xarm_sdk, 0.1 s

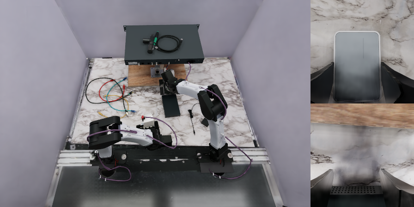R 437 -58 29, 61 7 -79, 12 -99 0, 72. L 155 78 31, 81 18 -56, 23 -97 2, 70. Camera -171 38 933, 49 -1 -87, -1 -100 0
right.set_servo_cartesian([436.5, -58.4, 29.0, -180.0, -37.8, 6.8])
right.set_gripper_position(684)
left.set_servo_cartesian([154.7, 77.8, 31.3, 178.5, -55.7, 14.5])
left.set_gripper_position(659)

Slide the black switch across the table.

right.set_servo_cartesian([428.3, -59.5, 30.4, -180.3, -37.4, 7.1])
right.set_gripper_position(683)
left.set_servo_cartesian([153.5, 91.2, 68.2, 180.9, -54.1, 9.0])
left.set_gripper_position(544)
